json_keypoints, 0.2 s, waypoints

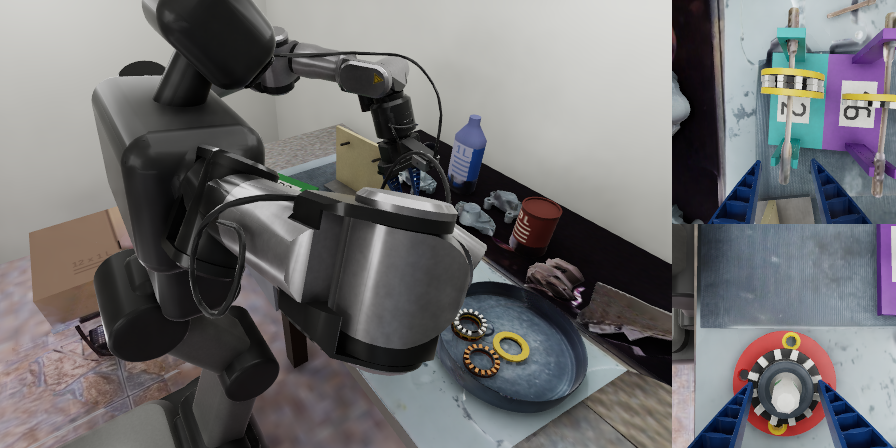R 237 -251 45, 1 42 -91, 100 -1 1, 51. L 456 -74 125, 12 -34 -93, -99 -1 -12, 38. Camera -111 -650 659, 42 67 -62, 84 -54 0
{"right": {"points": [236.0, -301.2, 154.4, 201.7, -251.1, 45.0, 272.9, -251.5, 45.6]}, "left": {"points": [441.5, -33.5, 237.0, 427.2, -74.1, 121.2, 484.6, -73.6, 128.5]}}

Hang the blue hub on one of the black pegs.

{"right": {"points": [235.0, -304.4, 165.4, 200.4, -253.9, 56.2, 272.2, -254.8, 56.6]}, "left": {"points": [441.5, -33.5, 237.2, 427.0, -74.2, 121.4, 484.9, -73.7, 128.7]}}
